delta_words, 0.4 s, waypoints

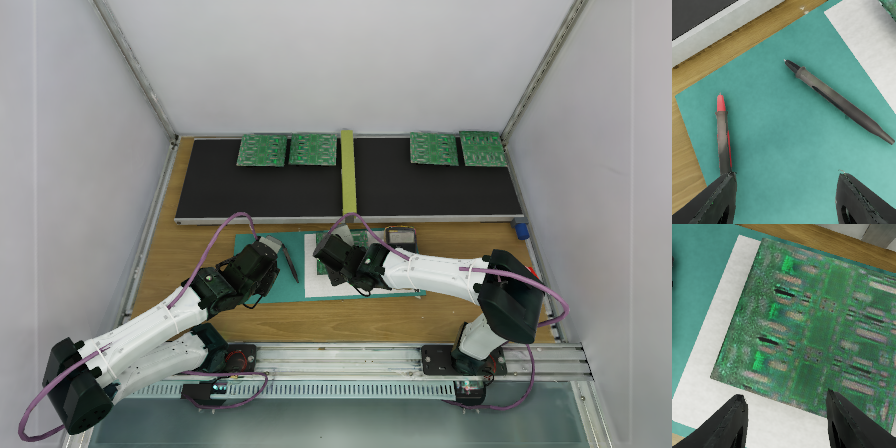R 11 846 388, -20 82 53, 93 -1 37, 38. L -184 833 371, 9 77 63, 89 22 -39, 47. Camera 950, 0 86 51, 100 0 0

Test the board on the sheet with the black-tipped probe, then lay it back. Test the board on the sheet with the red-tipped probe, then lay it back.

R left 62 down 5 near 7 cw 1 tipright 1 close 1 L left 47 down 20 near 7 tipnear 8 tipright 10 close 5
